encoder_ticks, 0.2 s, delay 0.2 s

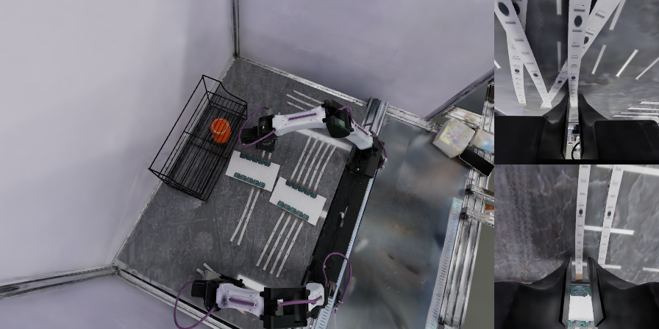R joints 24 135 109 -70 18 106, 409 -145 22, 4 -32 -95, -99 -16 1, 20. L joints 22 117 75 -58 -2 15, 259 429 12, -19 -4 -98, 13 -99 1, 8. Camera 305 291 1142, 12 -28 -95, -91 -42 1
2320,3582,3293,1247,2256,3250,20,2302,3382,2901,1388,2022,2215,8

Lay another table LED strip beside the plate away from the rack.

2311,3538,3284,1226,2259,3210,19,2302,3379,2915,1372,2021,2220,0
